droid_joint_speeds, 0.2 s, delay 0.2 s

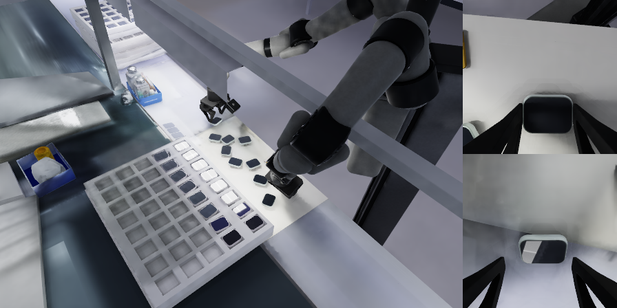R joints -41 11 -24 -44 -83 -57 -58, 531 -167 16, 1 -1 -100, 37 93 -1, 65. L joints -61 51 -112 -105 -2 2 -28, 187 109 4, -22 -37 -90, -85 52 -1, 47. Camera 170 806 846, 20 -67 -71, -96 -29 0

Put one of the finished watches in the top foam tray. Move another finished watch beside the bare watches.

[0.06, -0.12, 0.26, 0.07, -0.35, -0.07, 0.08, 0.27, 0.00, 0.00, 0.00, 0.00, 0.00, 0.00, 0.00, 0.55]
